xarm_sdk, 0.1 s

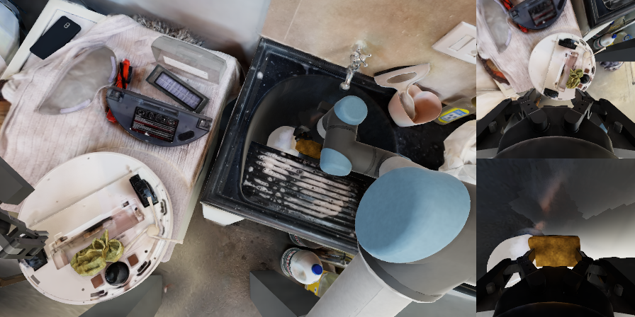R 584 -346 24, -1 1 -100, -39 -92 0, 85. L 333 305 435, -1 1 -100, -67 -74 0, 85. Camera 311 17 935, 23 -12 -97, -3 -99 12
right.set_servo_cartesian([584.2, -346.0, 24.0, -179.9, 0.9, -22.7])
right.set_gripper_position(846)
left.set_servo_cartesian([333.1, 305.3, 435.3, -179.9, 0.5, -42.3])
left.set_gripper_position(850)

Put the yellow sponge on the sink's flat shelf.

right.set_servo_cartesian([595.1, -347.9, 23.4, -180.0, -0.1, -22.7])
right.set_gripper_position(848)
